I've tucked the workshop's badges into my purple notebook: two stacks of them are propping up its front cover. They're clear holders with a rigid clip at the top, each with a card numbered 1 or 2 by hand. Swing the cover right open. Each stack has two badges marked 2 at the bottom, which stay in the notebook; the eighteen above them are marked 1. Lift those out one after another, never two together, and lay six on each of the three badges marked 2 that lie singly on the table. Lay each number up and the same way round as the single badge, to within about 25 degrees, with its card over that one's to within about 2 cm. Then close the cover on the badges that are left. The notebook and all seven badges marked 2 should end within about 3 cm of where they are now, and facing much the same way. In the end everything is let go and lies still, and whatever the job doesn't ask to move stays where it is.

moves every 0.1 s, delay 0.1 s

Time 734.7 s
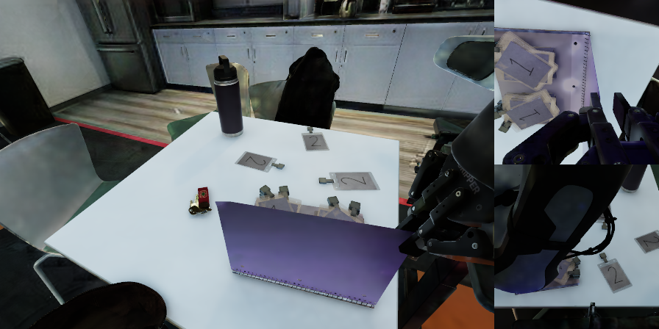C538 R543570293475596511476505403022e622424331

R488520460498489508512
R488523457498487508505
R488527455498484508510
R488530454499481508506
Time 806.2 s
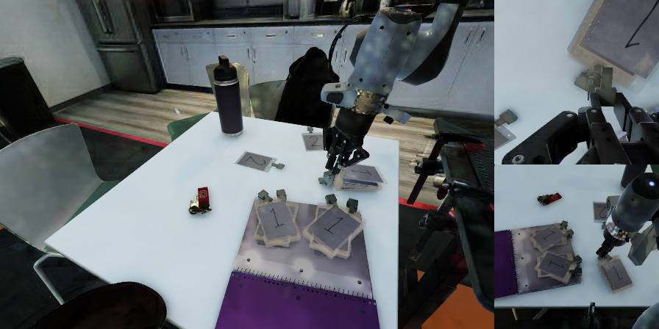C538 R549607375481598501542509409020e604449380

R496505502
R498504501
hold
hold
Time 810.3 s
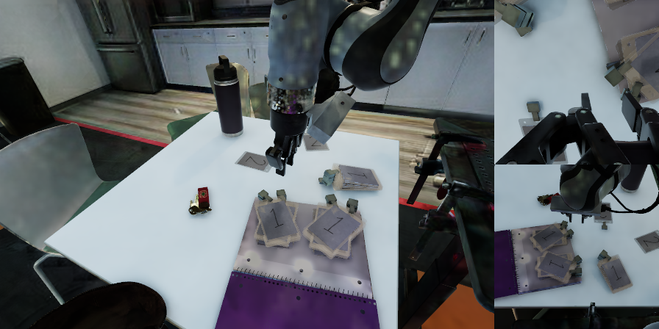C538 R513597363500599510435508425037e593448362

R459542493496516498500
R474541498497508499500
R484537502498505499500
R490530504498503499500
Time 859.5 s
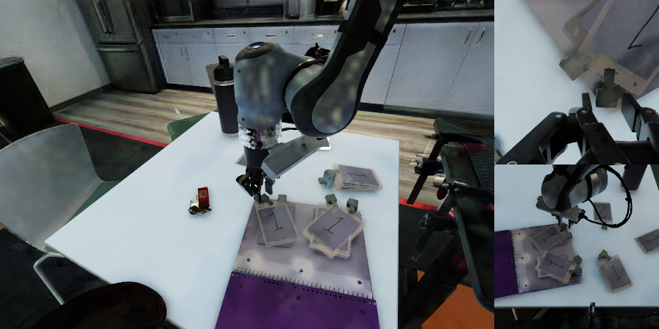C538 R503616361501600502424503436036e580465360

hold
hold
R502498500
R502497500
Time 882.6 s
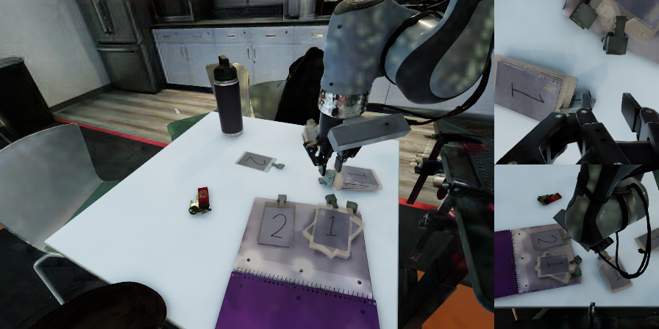C538 R544601361504600508402505481036e596439344

R494519474499504501500
R495522488500503501500
R495525498500503501500
R495523502
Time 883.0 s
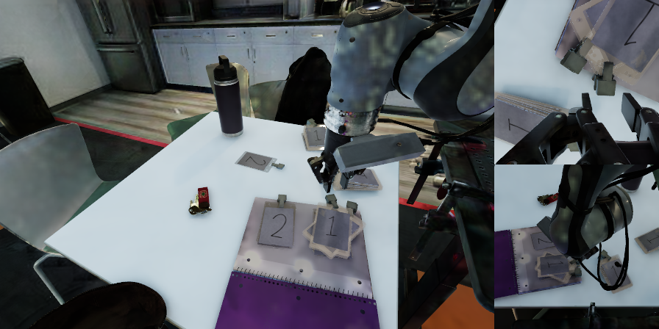C538 R545604354504600508402505483036e595440340

R493521503
R491518503
R489515503
R489512502
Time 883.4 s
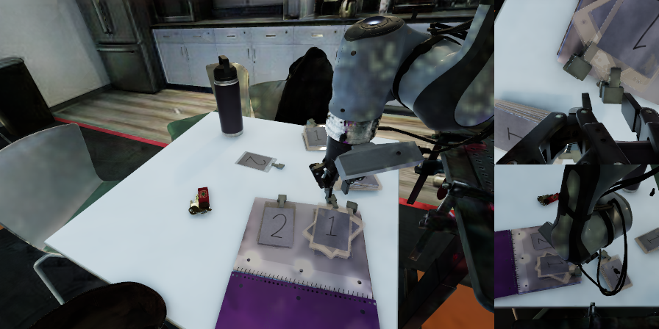C538 R546608354504600508402505483036e592443340

R490510502
R490509502
R491508502
R491508502
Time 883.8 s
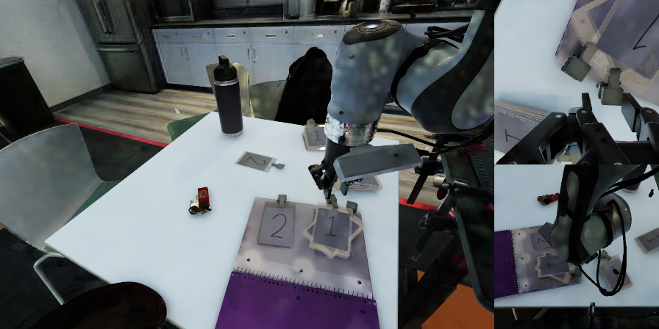C538 R545609354504600508401505484036e590444340

R492508501
R495506501
R497504501
hold
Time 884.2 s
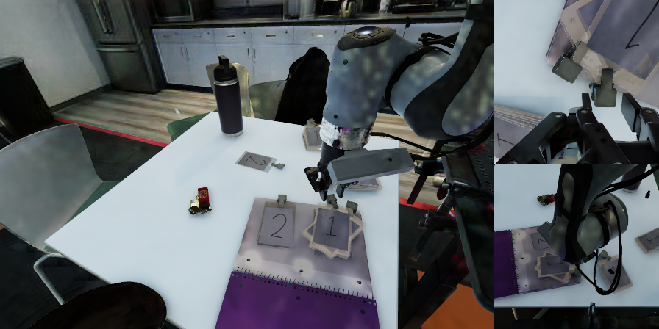C538 R543611354503600508401504485036e589446339

hold
R501498500
R501498500
R501498500
R501498500
R501498500
R501498500
R501498500
R501498500
R501498500
R501498500
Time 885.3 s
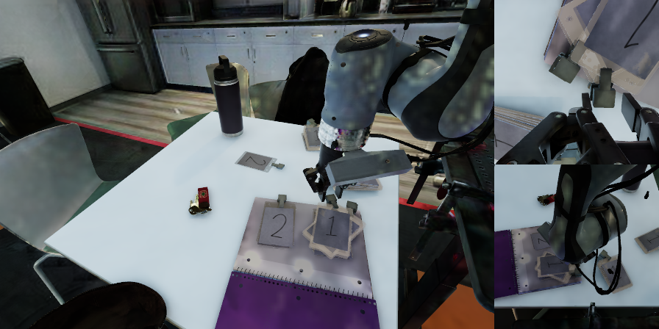C538 R543611355503600508401504485036e588446339

R501498500
R501498500
R502498500
R502498500
R502499500
hold
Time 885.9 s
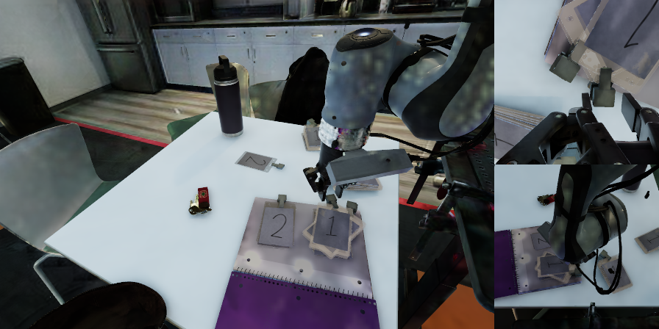C538 R543611355503600508401504485036e589446339

hold
hold
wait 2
R500500500500501500464
R500500500500502500464
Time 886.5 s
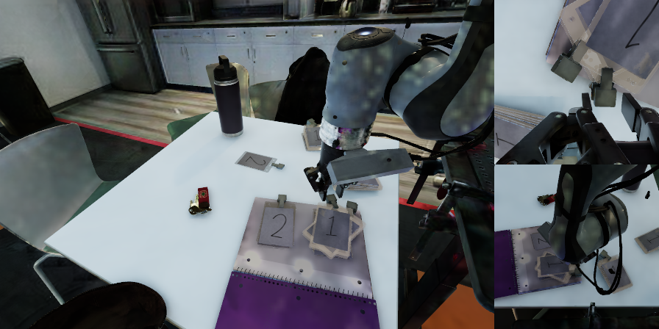C538 R543611355503600508401504485032e589446339

R500500500500501500468
R500500500500499500478
R500500499500499500480
R500500499500499500480
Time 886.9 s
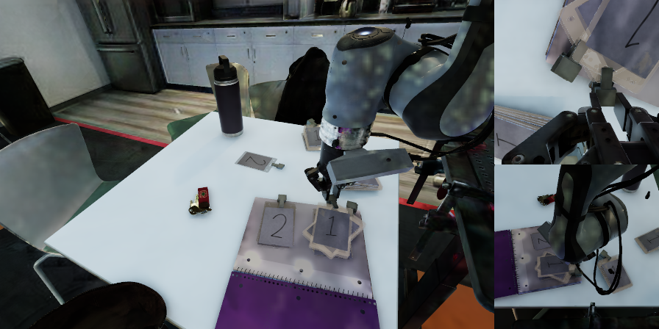C538 R543611355503600508401504485021e589445339

R500497499500499500480
R500493499
R500486500500500500490
R500479500
R499472506500507499490
R498466511499514499490
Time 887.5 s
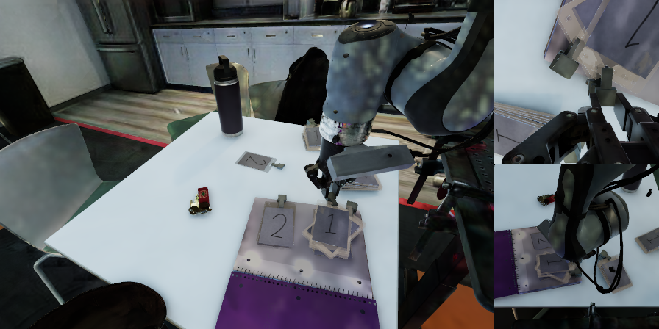C538 R542607355502600508401503486021e592443340

R493468521499527499490
R490471527499538499490
R484481534499549499490
R479490540499556500490
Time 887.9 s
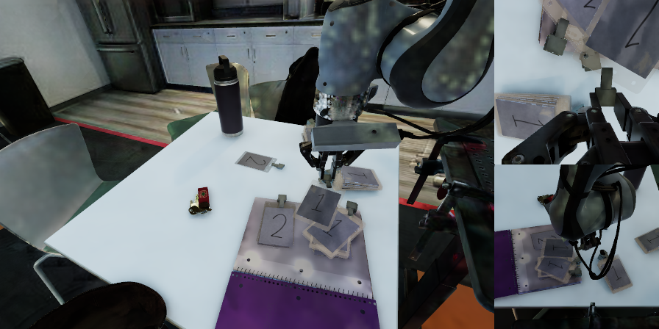C538 R541599362504600506401503512021e597438342

R475498545499559500490
R473503549499561500490
R471509550499562499490
R470514551500563499490
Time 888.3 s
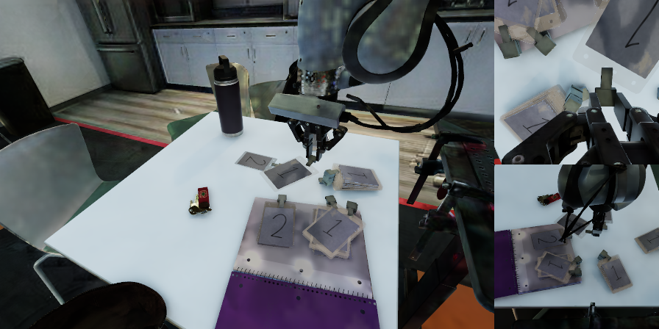C538 R535594375504600501424502565021e597439345

R469525550500559499490
R468535550500555499490
R471545545500544498490
R473551541500536498490
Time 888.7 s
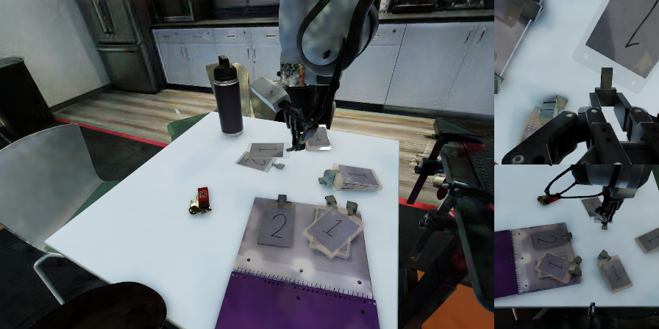C538 R528597389503600498472503596021e591445349

R478551531500523498490
R481549523500515498490
R485542513500509498490
R486535505500506498490
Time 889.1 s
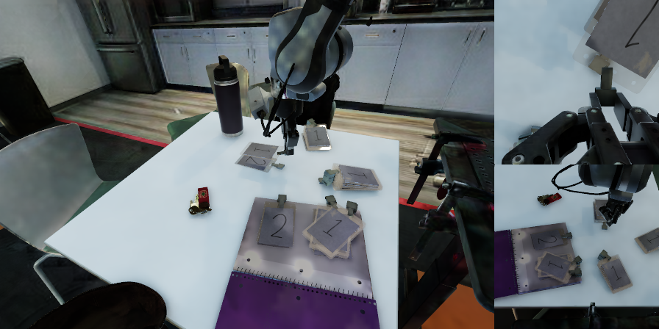C538 R524610400503600498495502600021e583457353

R488527501499504499490
R489521499499503499490
R491515500499503500490
R492512500499503500490
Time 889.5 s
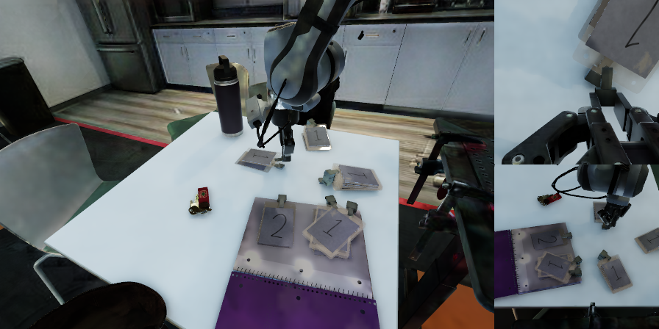C538 R522614400504600498495502600021e580461354

R493510500499504500490
R494510499499503500490
R494510499499503500490
R494510498499503500490
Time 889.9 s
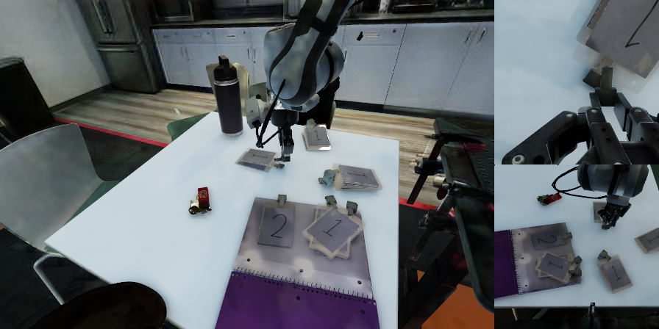C538 R522614400504600498496502600021e580462355

R495509499
R497507500
R498504500
hold
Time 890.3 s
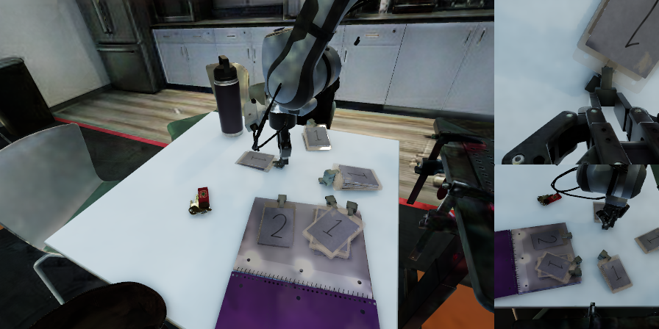C538 R521617400504600497498503600021e579464355

hold
R501498499
R501498499
R502498500
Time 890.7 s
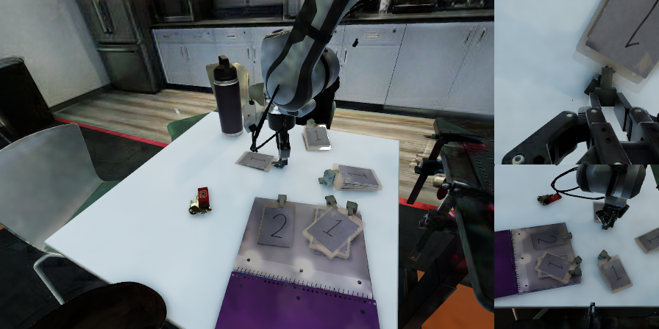C538 R520617400504600497498503600021e579465355

R502498500
R501498500
R501498499
R501498499
R501498499
R501498499
R501498499
R501498499
R501498499
R501498499
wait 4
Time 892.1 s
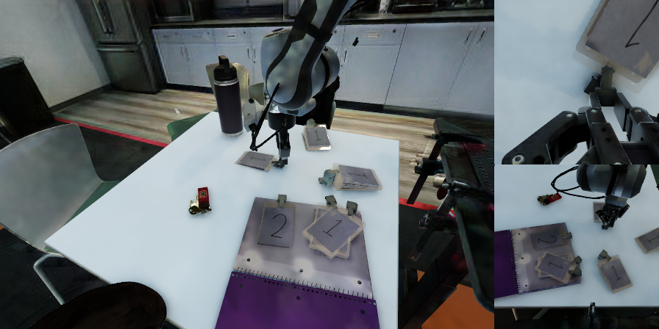C538 R520617400504600497499503600021e579464355

hold
hold
hold
hold
R500500500501500500516
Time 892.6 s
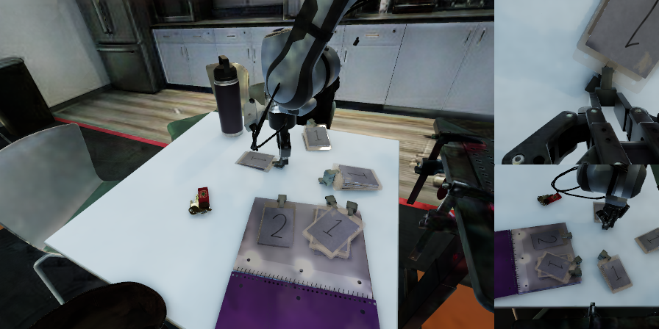C538 R521617400504600497499503600021e579464355

R500499500501500500516
R500498501501500500516
R500498501501500500507
R500493502
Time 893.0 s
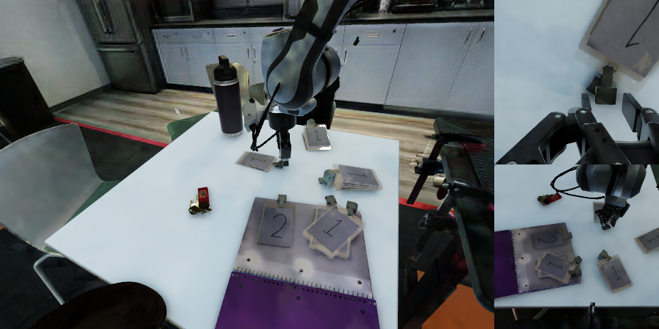C538 R520616399504600497498503600037e579464355

R501488502
R507478493501492499500
R513470484501485499500
R527463464501469498500
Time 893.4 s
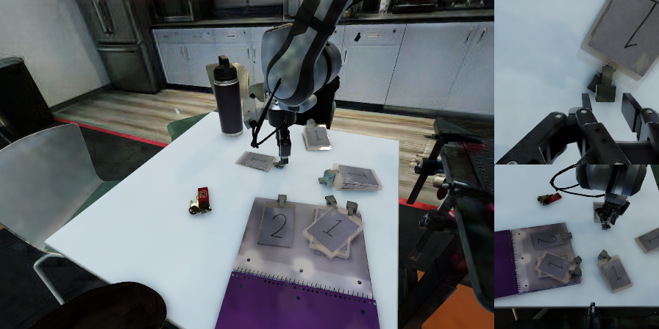C538 R521612398503600497493503600036e582459353

R538459448502457498500
R548464434503448499500
R553470425503444500500
R557481420503443500500
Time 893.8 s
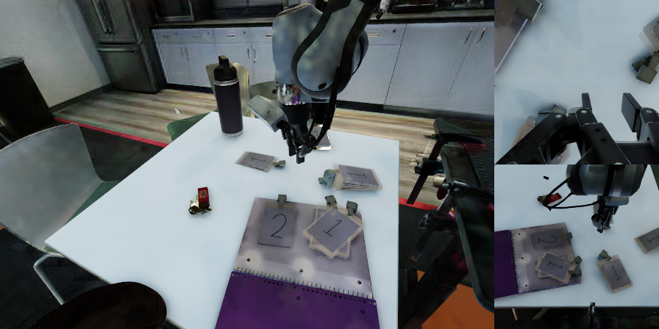C538 R530604384506600501455502589036e588449347

R557490419502443501500
R552500426502452501500
R547507433501462502500
R533513452501476502500
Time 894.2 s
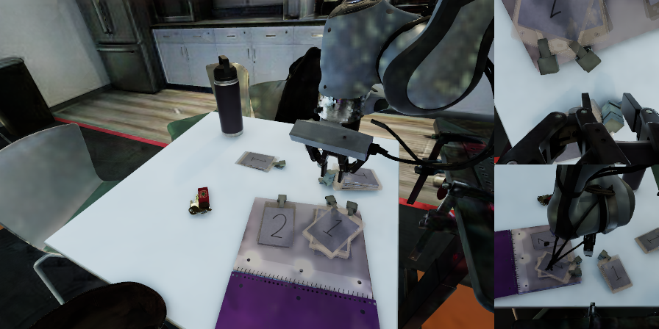C538 R547602359506600506416502554036e595439338

R522516468501486502500
R508516487501492502500
R499518499501496502500
R494519505501497502500
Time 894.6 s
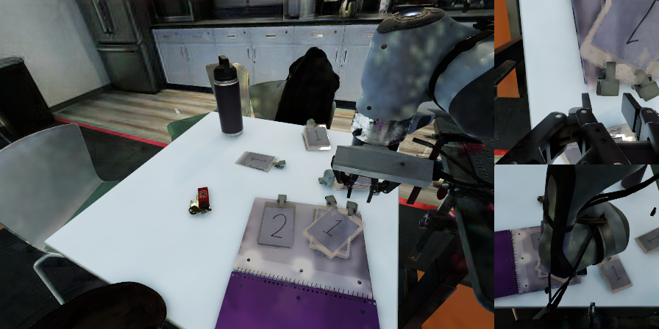C538 R557606348504600506409501541036e595439332

R493519505
R491517505
R490515504
R489512504
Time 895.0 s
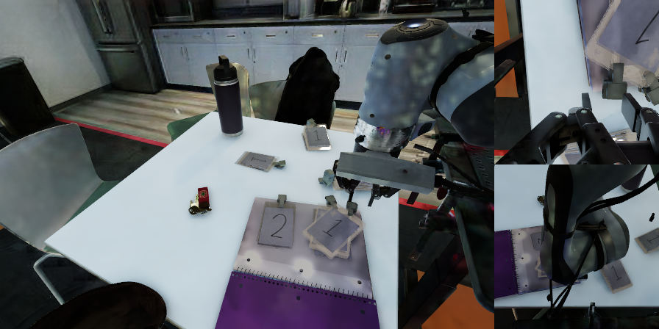C538 R558609348504600507409501541036e593441332

R489510504
R489509504
R489508504
R491507504
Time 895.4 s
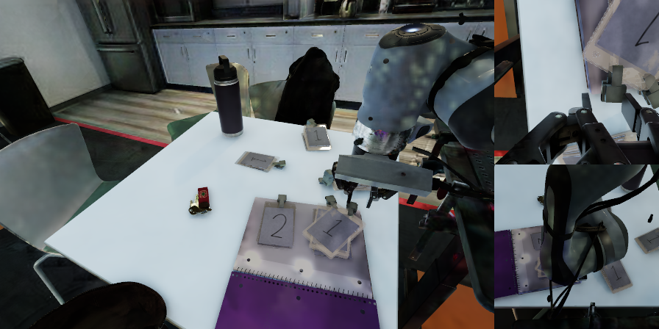C538 R556610348503600507408500540036e591443332

R494506503
R497503501
hold
hold
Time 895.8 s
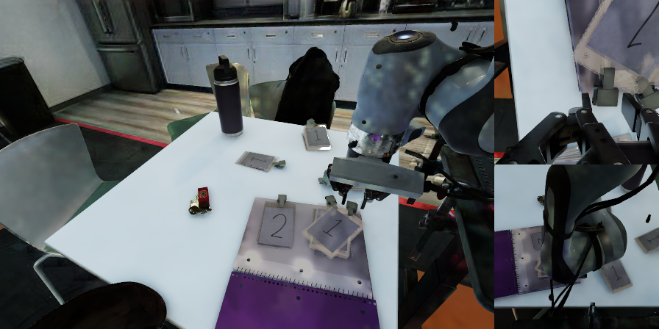C538 R555612349503600507408500539036e590445333

R501498499
R501498500
R501498500
R501498500
R501498500
R501498500
R501498500
R501498500
R501498500
R501498500
R501498500
R501498500
R501498500
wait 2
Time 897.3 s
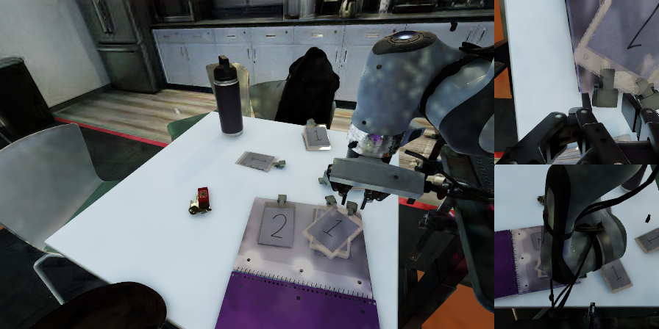C538 R555612349502600507408500539036e590445333

hold
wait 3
R500501500500502500500
R500502500
R500502500500501500464
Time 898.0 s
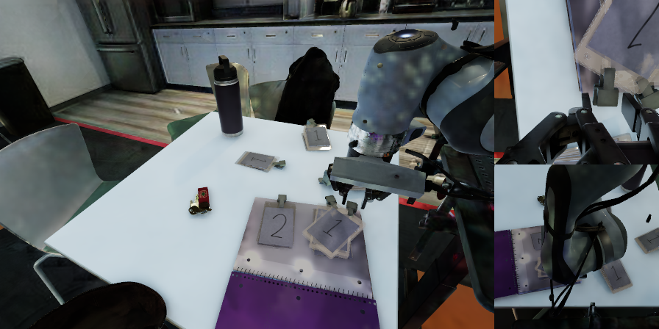C538 R555611349502600507408500539036e590444333

R500502500500500499464
R500502499500500499468
R500502499500500499478
R500502499500500499480
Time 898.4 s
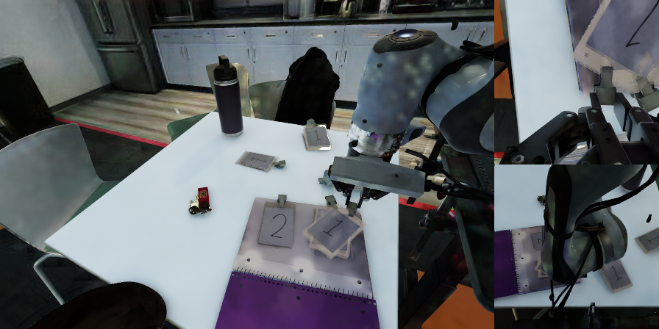C538 R555611349502600507408500539020e590444333

R500502499500500499480
R500498499500500499480
R500495499
R499487500500501499490
R498480502500502500490
R491470513500512500490
